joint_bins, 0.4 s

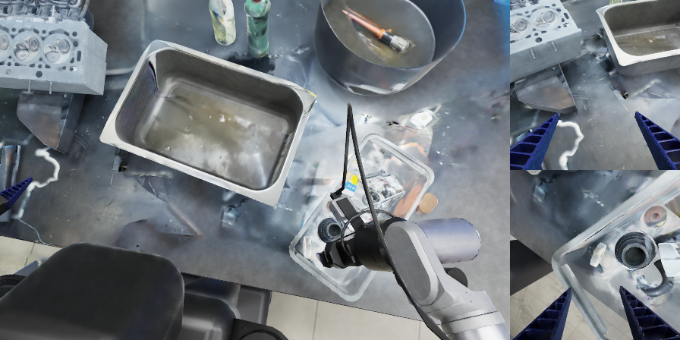R joints 105 -98 -105 -125 53 -71 75, 200 -330 147, -5 33 -94, 49 -81 -31, 64. L joints 65 51 69 -130 125 51 136, 251 420 217, 77 -30 -57, -37 -93 -2, 103. Camera 182 -169 874, 24 6 -97, 17 -98 -2

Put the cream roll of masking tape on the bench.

128 128 128 128 128 128 128 105 128 128 128 128 128 128 128 255
